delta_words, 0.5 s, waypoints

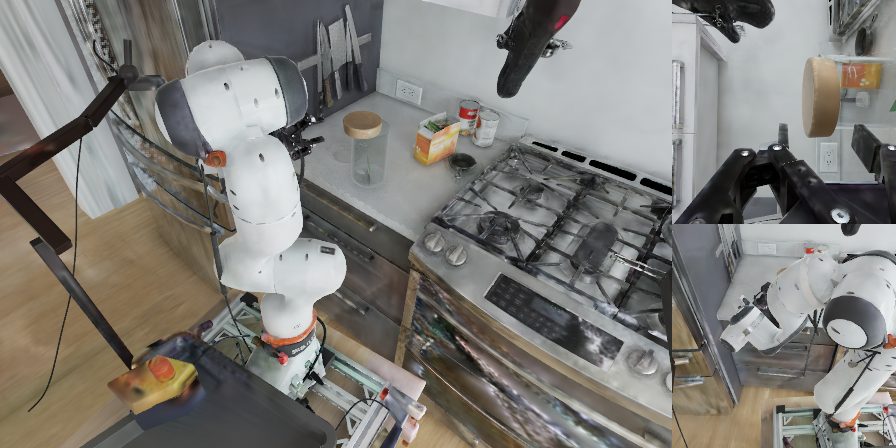R -46 605 1022, 89 0 46, 0 100 -1, 55. Camera 845, 0 69 72, 100 0 0

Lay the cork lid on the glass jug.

done
